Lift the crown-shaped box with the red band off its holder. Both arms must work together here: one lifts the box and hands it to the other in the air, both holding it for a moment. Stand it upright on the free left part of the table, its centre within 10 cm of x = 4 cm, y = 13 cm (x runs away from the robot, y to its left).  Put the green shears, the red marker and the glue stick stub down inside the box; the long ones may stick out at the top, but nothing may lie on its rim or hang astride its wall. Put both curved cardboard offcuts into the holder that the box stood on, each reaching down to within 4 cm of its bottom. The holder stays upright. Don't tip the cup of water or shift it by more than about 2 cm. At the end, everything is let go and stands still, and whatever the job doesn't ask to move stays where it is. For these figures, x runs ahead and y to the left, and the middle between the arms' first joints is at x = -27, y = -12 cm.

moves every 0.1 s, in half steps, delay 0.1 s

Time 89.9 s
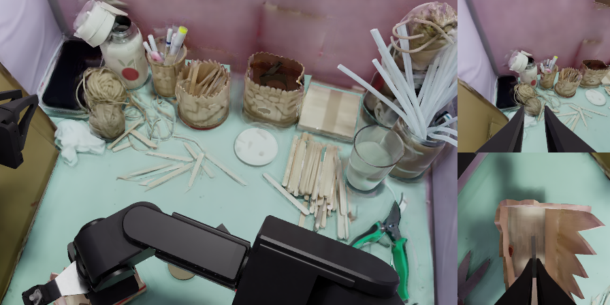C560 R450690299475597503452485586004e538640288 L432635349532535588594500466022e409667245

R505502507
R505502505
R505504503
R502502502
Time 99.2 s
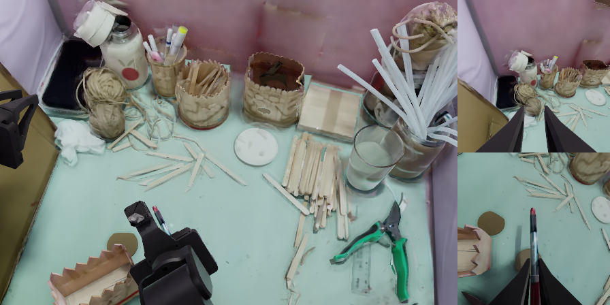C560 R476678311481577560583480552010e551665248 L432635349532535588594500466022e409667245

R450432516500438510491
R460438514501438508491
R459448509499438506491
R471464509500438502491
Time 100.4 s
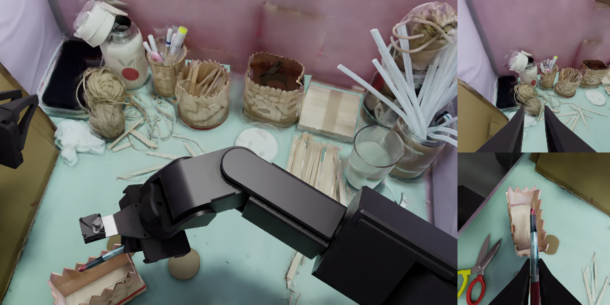C560 R463668306446583487461489591010e561632289 L432635349532535588594500466022e409667245

R482496491503474495491
R487496492504484499491
R485494494502492502491
R485492494
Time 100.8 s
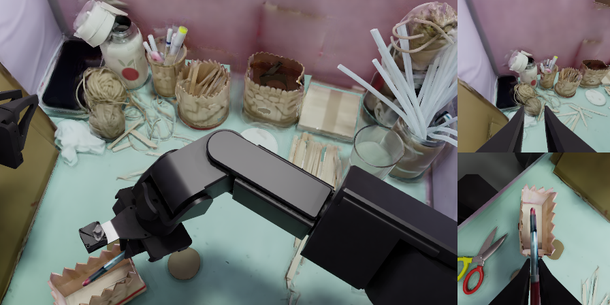C560 R463669305450584480448489585010e558627293 L432635349532535588594500466022e409667245

R485490494
R485490492
R483490493
R487490494
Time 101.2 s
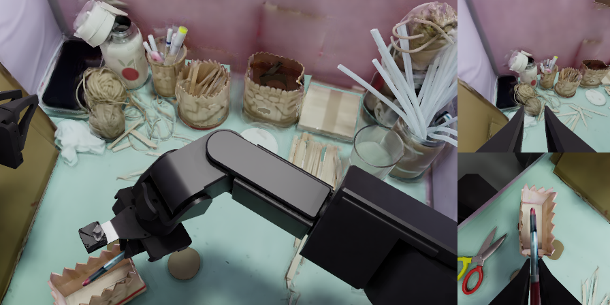C560 R463669304450584480448489585010e557627293 L432635349532535588594500466022e409667245

R493494497
hold
hold
hold
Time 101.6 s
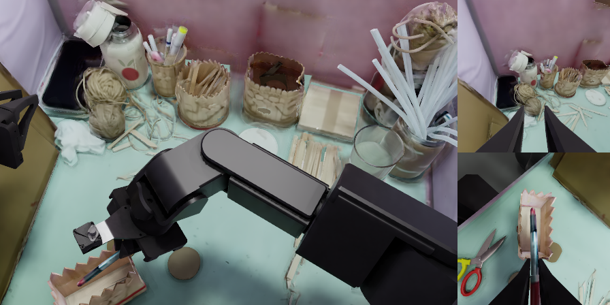C560 R462668304450584480447488584010e556627293 L432635349532535588594500466022e409667245

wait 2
R493506495503500495491
R489514492507500491491
R479524481512498484491
R472532476513498482491
R469538470511498482491
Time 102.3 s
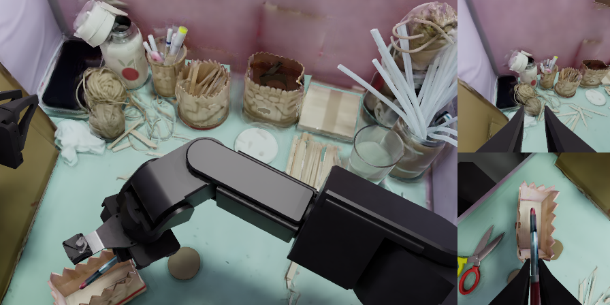C560 R460672304458590486446488584010e553627294 L432635349532535588594500466022e409667245

R471540472511500482491
R475548472507500483491
R477552469504500485491
R482550477504502487491
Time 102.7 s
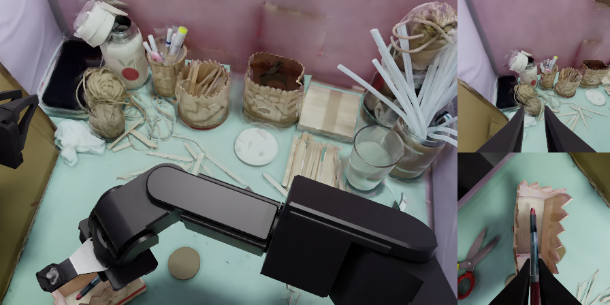C560 R455678301470595496444486582010e545629295 L432635349532535588594500466022e409667245

R489548483502504489491
R494538487499504492491
R494528489499504494491e486500500
R496518490e490496504
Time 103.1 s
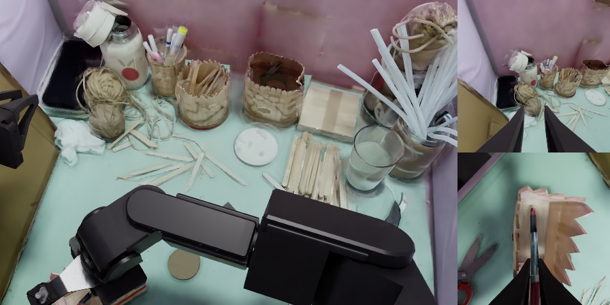C560 R453685299475597499445487582010e540631294 L432635349532535588594500466022e409667245

R501512494
R501500506
R501500504
R501502504
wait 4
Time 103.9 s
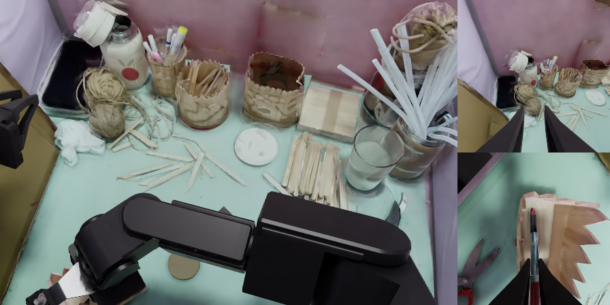C560 R453687297477597499445488582010e539631294 L432635349532535588594500466022e409667245

hold
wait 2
R500498500500500500514
R500498500500500500508
R498498500498500500506
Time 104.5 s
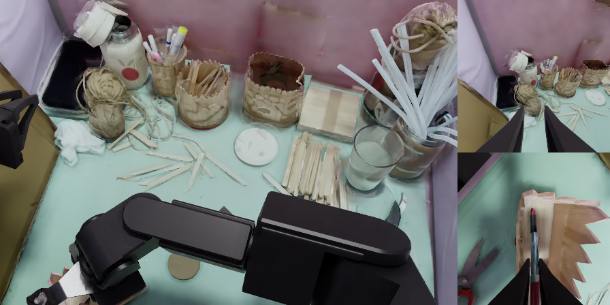C560 R453687298477597499445488583014e539631294 L432635349532535588594500466022e409667245

hold
hold
hold
R500486500497502507500
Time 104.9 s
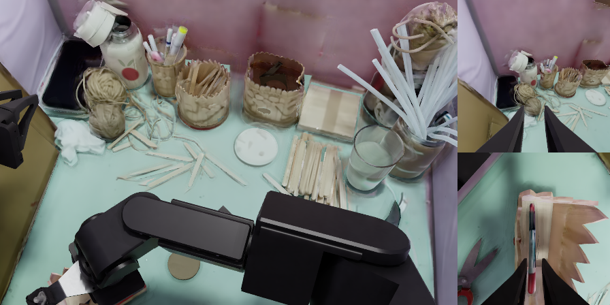C560 R453687298477597499445488583017e539631294 L432635349532535588594500466022e409667245

R498472500496506513500
R502452502492508524500
R506438499487506532500
R519438505483512535500
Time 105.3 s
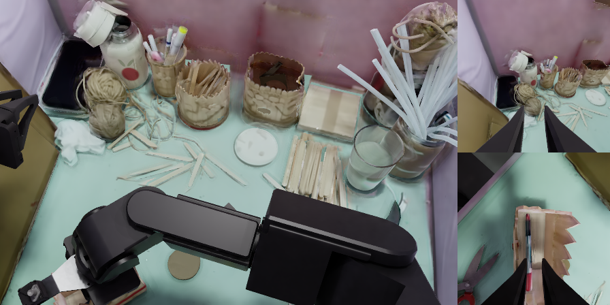C560 R450681297466594495449486585017e542631293 L432635349532535588594500466022e409667245

R518438501480516538500
R514464502484540529500
R510494500487560520500
R505508481485560519500
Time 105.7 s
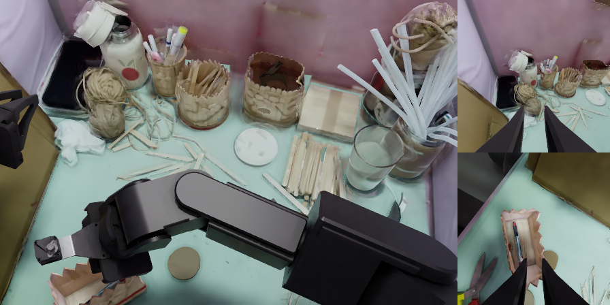C560 R452670302446584498473485595017e553635288 L432635349532535588594500466022e409667245

R506504485487562518500
R507496495489564518500
R508500489487562518500
R513502490488564516500
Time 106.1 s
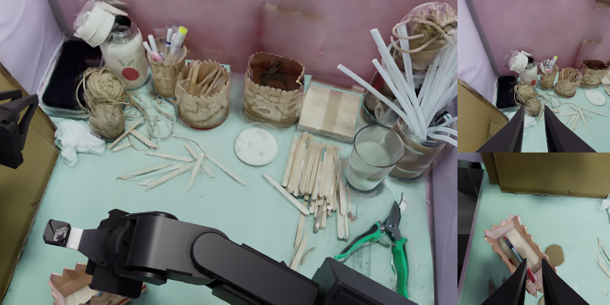C560 R452671303441578520522492597017e554651272 L432635349532535588594500466022e409667245

R513500490488564516500
R517496489488564516500
R518494489490562516500
R539498490492564513500
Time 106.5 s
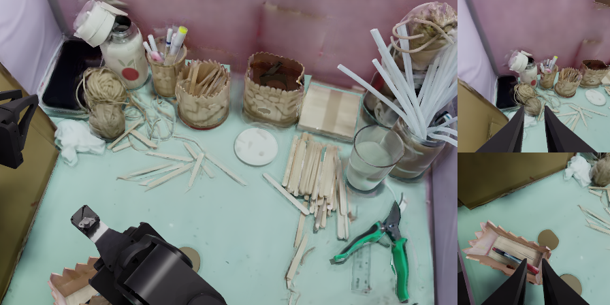C560 R458673305451576543565500576017e549663255 L432635349532535588594500466022e409667245

R555506489492566511500
R579510489493566507500
R597512489492566503500
R616514492494562501500
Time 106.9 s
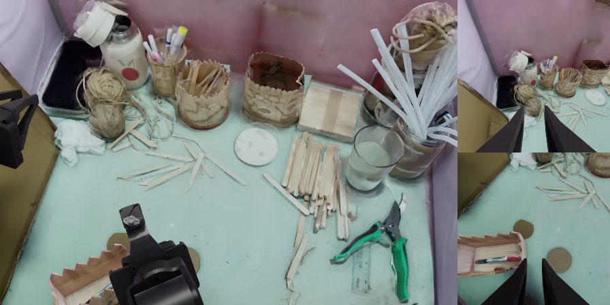C560 R472674306473575560593504536017e543669239 L432635349532535588594500466022e409667245

R624516490496558499500
R635520493497556494500
R639526494497554492500
R644532501496552490500e504504437
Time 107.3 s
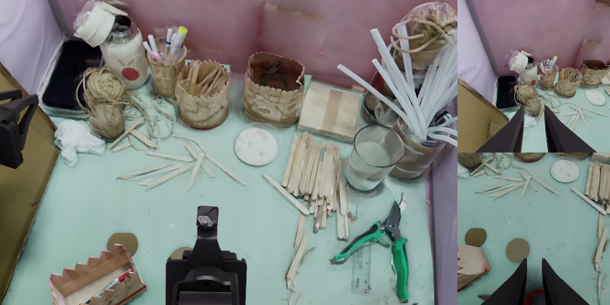C560 R495675306500576565600504495017e543671228 L432635349532535588594500466022e409667245

R643536506495552493500e495504444
R639542510495556497500
R629542520497554496500
R626544531497550496500
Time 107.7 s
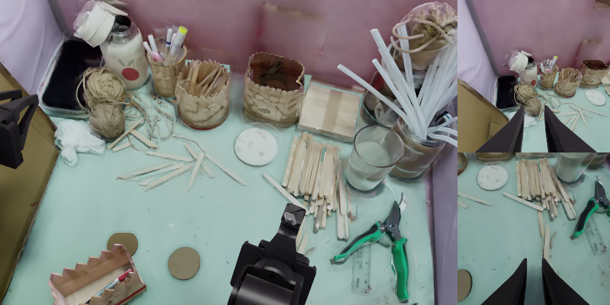C560 R523681309526576559591500459017e544672221 L432635349532535588594500466022e409667245

R626542541501550496500
R614536545502546498500e492498538
R599538535498540498500e492498540
R570534521498530500500
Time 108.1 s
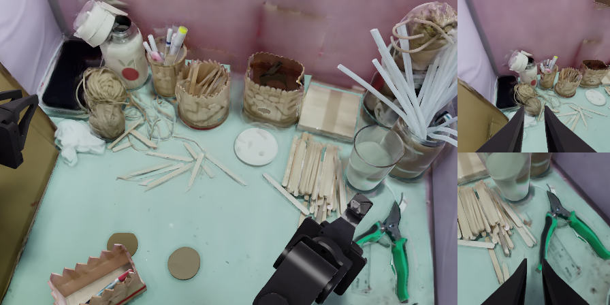C560 R546687317546574549573500432017e545671226 L432635349532535588594500466022e409667245

R551524516498520498500
R525516504496510501500
R508510501
R502504498
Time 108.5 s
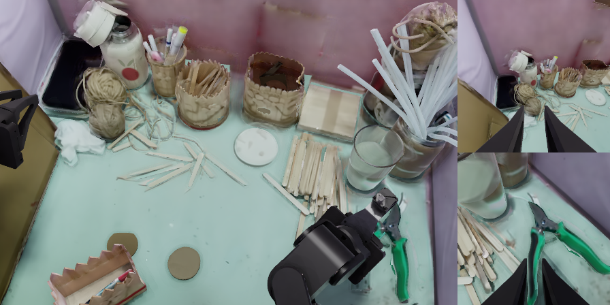C560 R555690320553573543564498424017e544671231 L432635349532535588594500466022e409667245

R502504498
R502502498
R502504498
hold
hold
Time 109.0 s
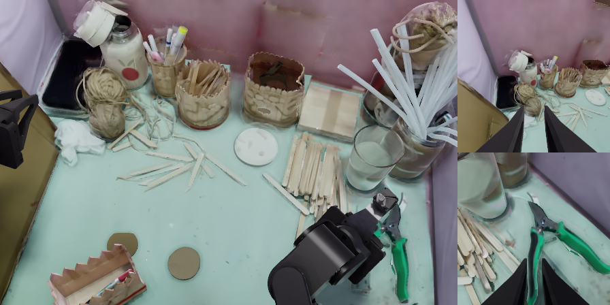C560 R555691319552574543564499423017e544671231 L432635349532535588594500466022e409667245

hold
hold
R500504500500500500520
R500508500500498500519
R500516500500498500512
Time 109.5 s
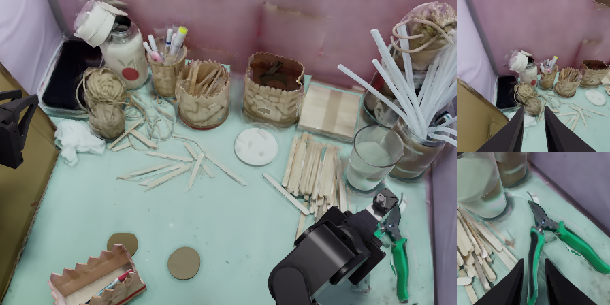C560 R555691320552574543564499423030e544671231 L432635349532535588594500466022e409667245

R502522500
R501530496e516498497
R501536496e516498497
R502532498
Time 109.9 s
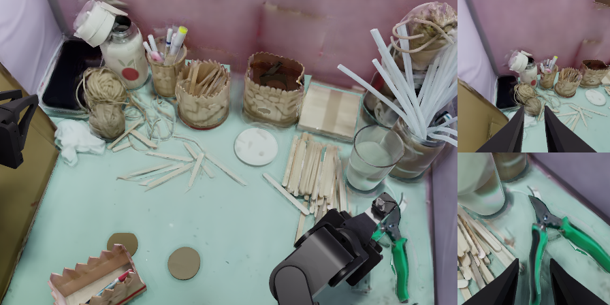C560 R554695320551575543564501423036e544671231 L432635349532535588594500466022e409667245

R507528495
R507522495
R507518495
R503510495
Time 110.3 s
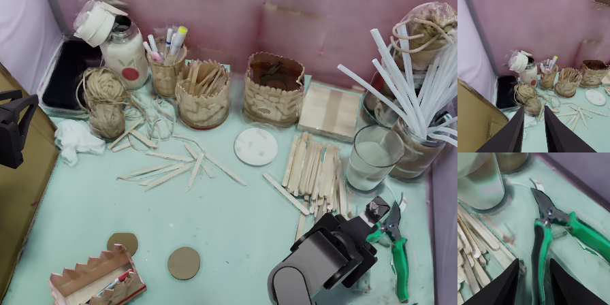C560 R554700321551574543564501423036e544671231 L432635349532535588594500466022e409667245

R503506495e514498498
R503504495e516498497
R505502495
R508502497
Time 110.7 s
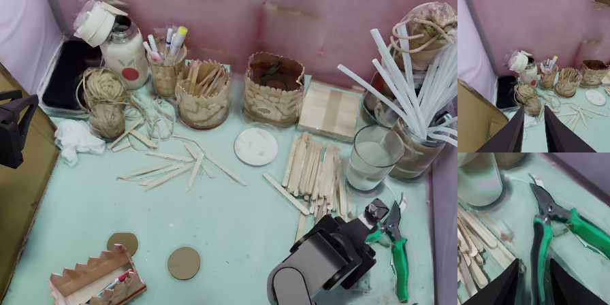C560 R554701320551575543564501423036e545671231 L432635349532535588594500466022e409667245

R508502497
R506500497
hold
hold
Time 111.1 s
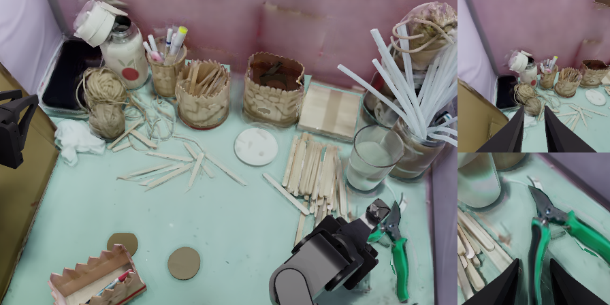C560 R555701320552574543564499424036e546671231 L432635349532535588594500466022e409667245

hold
hold
R500500500502500500465
R500500500502500500465
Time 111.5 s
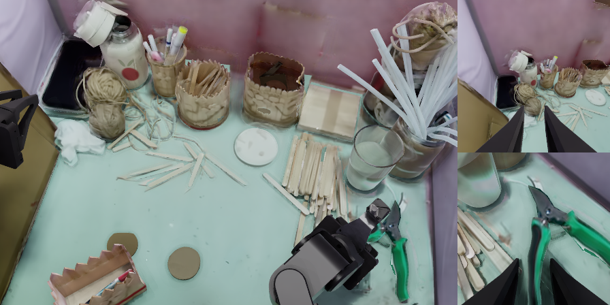C560 R555701320552574543565499424029e546671231 L432635349532535588594500466022e409667245

R498500498500500502478
R498502498500500502479
R500502498500500500479
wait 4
R499484492
R498468486502500498490
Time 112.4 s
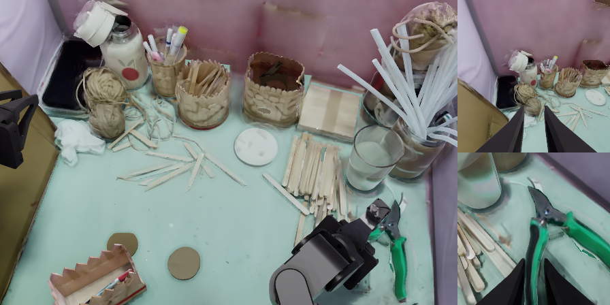C560 R555700320551574543564500424022e546671230 L432635349532535588594500466022e409667245

R488438478505494491490
R478416473509488491490
R440414465510466486490
R409424452507450483490
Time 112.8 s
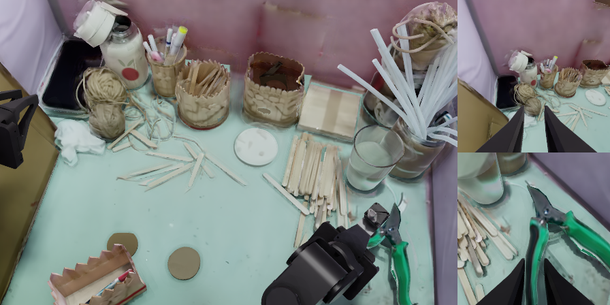C560 R551691314552572546569496428022e548671225 L432635349532535588594500466022e409667245

R389438437505442483490
R389436439507442483490
R388432447507440479490e499498443
R383434452509440478490e491498453
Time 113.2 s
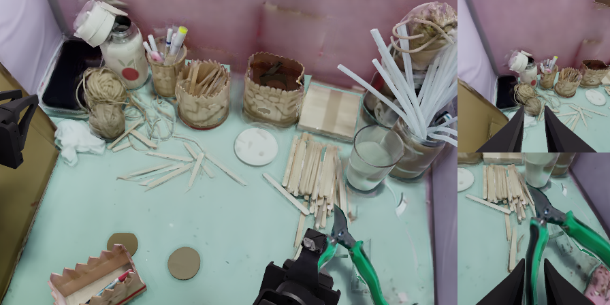C560 R530681302539566564591484461022e551671213 L432635349532535588594500466022e409667245

R378442457509444480490
R371444466510440476490
R373448478512440472490
R372450484513440470490e481506519
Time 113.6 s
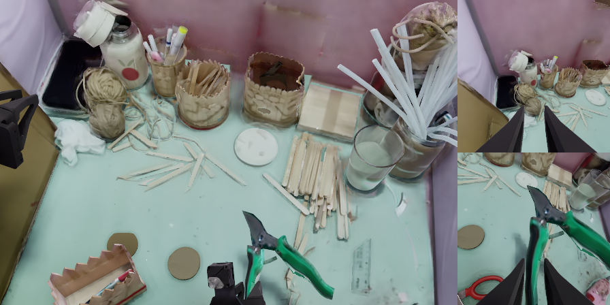C560 R504672293519559579595467501022e549670208 L432635349532535588594500466022e409667245

R372450498517440467490e473506537
R375446506520442471490
R385444514523442468490
R402446522527444465490
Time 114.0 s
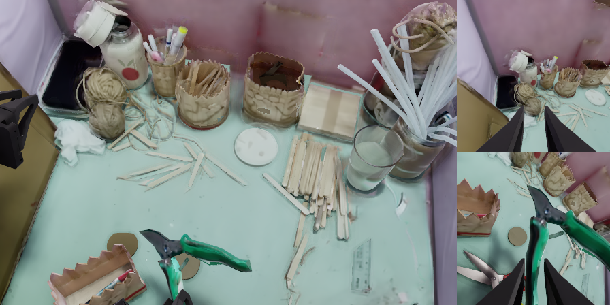C560 R480668289496552585574444538022e547671215 L432635349532535588594500466022e409667245

R423454522527446463490e501494595
R430456521526446461490e503488597
R449458520526450461490
R453448524529448465490
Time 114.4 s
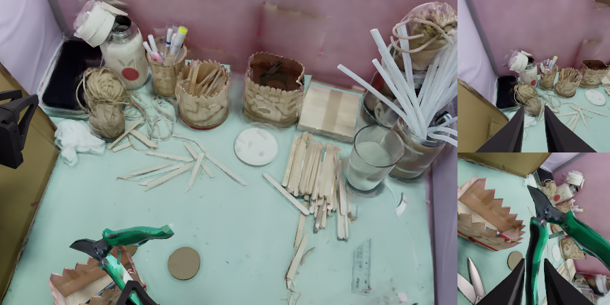C560 R465664291476546586534422552022e549669232 L432635349532535588594500466022e409667245

R468450525531448463490
R475454524532448460490
R487460522532450458490
R491462522532452460490
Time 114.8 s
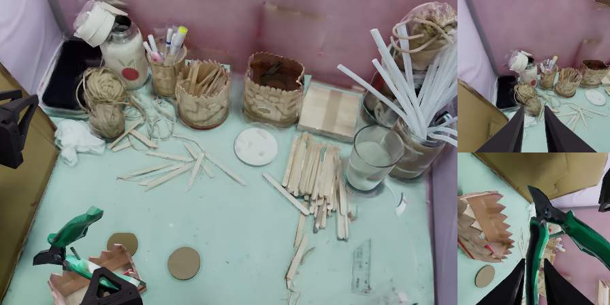C560 R458659294456542579490410543022e553662255 L432635349532535588594500466022e409667245

R493458521532450460490
R495464521532450458490
R498460525534452460490
R498464523534452458490
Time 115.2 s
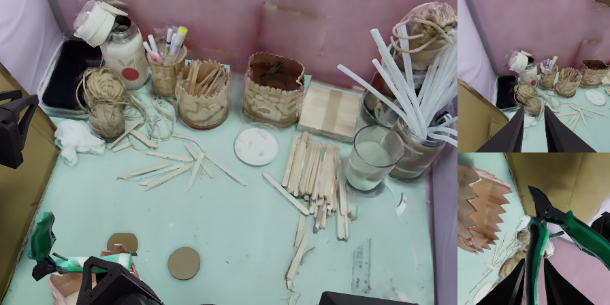C560 R456655297442545568452414516022e557646276 L432635349532535588594500466022e409667245

R497466521532450458490
R493464521532450458490
R494462523534454462490
R489460522533456466490
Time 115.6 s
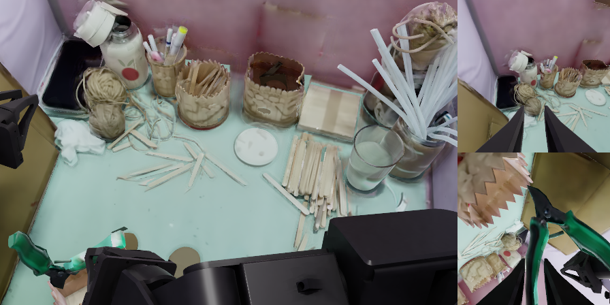C560 R457653300436554555428433481022e558623295 L432635349532535588594500466022e409667245

R486468512524466474490
R488472512520476483490
R489482506511488492490
R493486507510496498490
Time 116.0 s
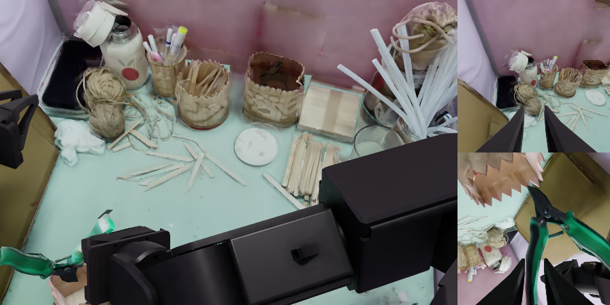C560 R456649302435559548424449459022e555604304 L432635349532535588594500466022e409667245

R491486506506498501490
R490486504504498501490
R490486504504498501490
R490486504504496501490
R492490503
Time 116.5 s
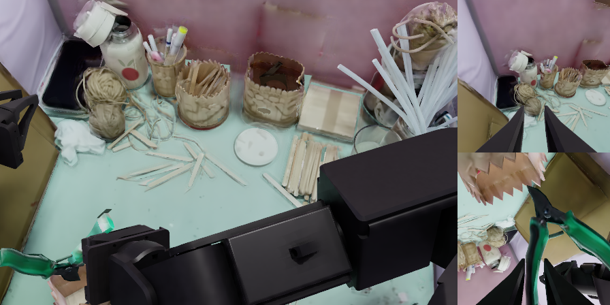C560 R456649302435559548424450458022e554602304 L432635349532535588594500466022e409667245

R497490507
hold
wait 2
R498510502
R498520502
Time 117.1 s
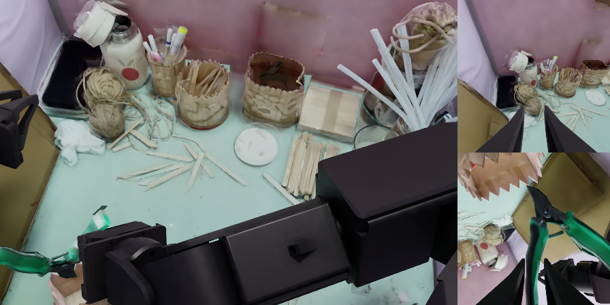C560 R455648302434557548425450456022e554601305 L432635349532535588594500466022e409667245

R502538500
R502546500
R504554499498504498490
R504556497
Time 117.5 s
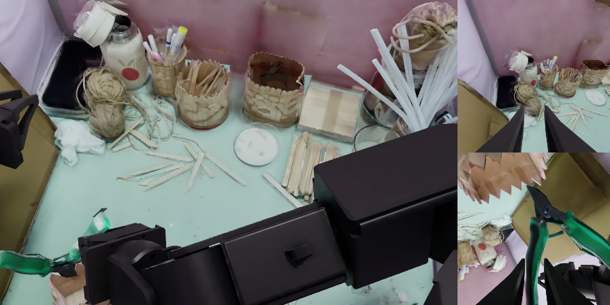C560 R454652303433556549426451454022e553602305 L432635349532535588594500466022e409667245

R503556495
R504554497
R504554497
R506556497
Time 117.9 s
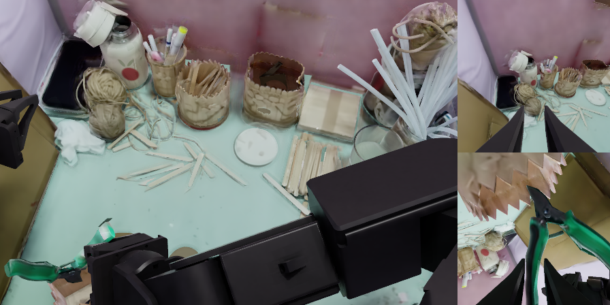C560 R454660303433556549426451455022e552607303 L432635349532535588594500466022e409667245

R506554497
R506556497
R506554497
R506550497
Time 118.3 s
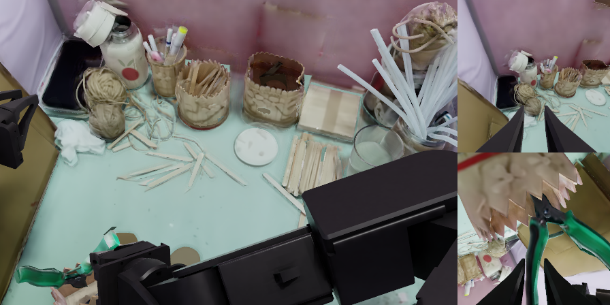C560 R454668303433556549426451455022e551610302 L432635349532535588594500466022e409667245

R504540497
R503532495
R503522493
R503516491
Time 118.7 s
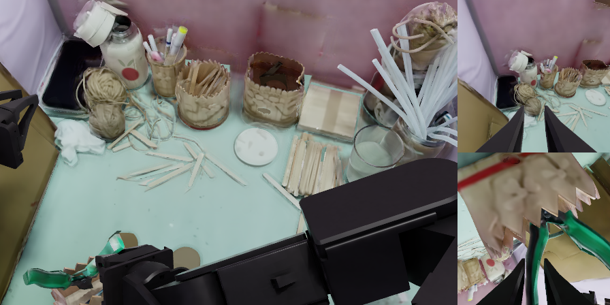C560 R455673304434556550425451455022e551613302 L432635349532535588594500466022e409667245

R501512492
R501512492
R501510494
R502504498
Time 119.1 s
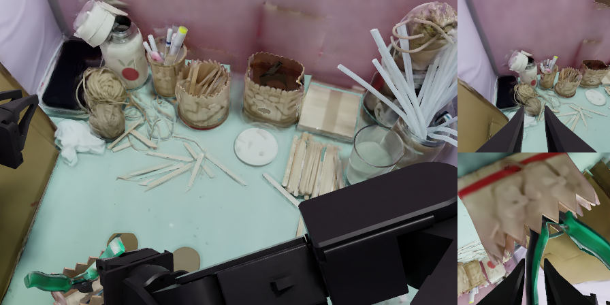C560 R454674303434557549425451456022e551614301 L432635349532535588594500466022e409667245

hold
hold
R502502502502500500519
R502500502502500500519
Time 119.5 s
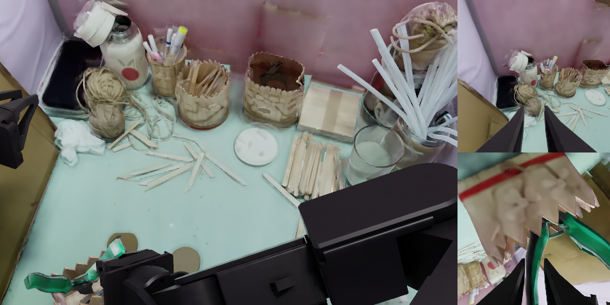C560 R454675303434557549425451456022e551614301 L432635349532535588594500466022e409667245

R502502500500500500518
R502504500
hold
hold
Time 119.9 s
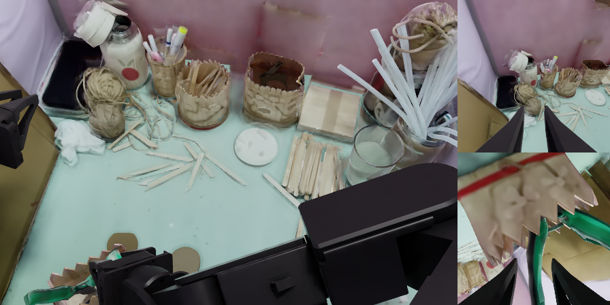C560 R454674303433556549425450455040e551614301 L432635349532535588594500466022e409667245

hold
hold
hold
R511492492
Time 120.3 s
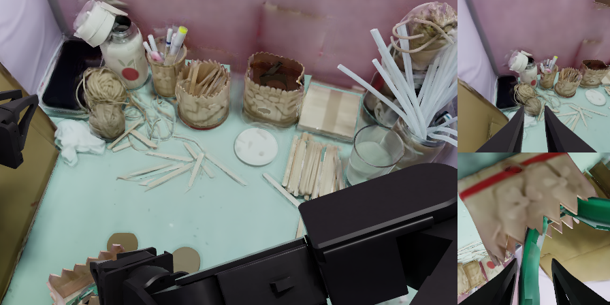C560 R454675303434556549425451456040e551614301 L432635349532535588594500466022e409667245

R520484485
R532470471
R543460467
R541440475
